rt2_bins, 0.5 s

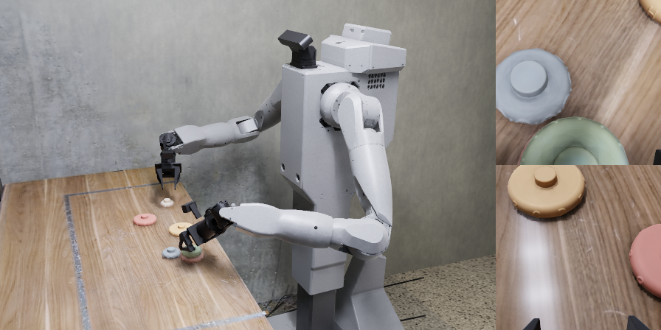R 538 -234 100, 22 79 -57, 97 -26 1, 43. L 573 162 64, 30 -66 -69, -90 -44 4, 83. Base. Camera 1016 1689 903, -36 -87 -34, -92 39 0

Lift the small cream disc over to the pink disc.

0 121 89 127 129 126 112 119 133 106 125 140 142 156 18 128 128 128
